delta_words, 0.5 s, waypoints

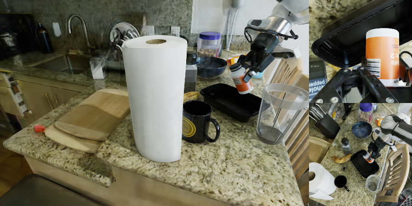R 300 265 584, -56 74 -38, 21 -32 -92, 50. Camera 373, -1 53 85, 100 2 0

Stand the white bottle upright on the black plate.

R right 1 up 3 near 5 tipaway 6 ccw 6 tipleft 26 close 40
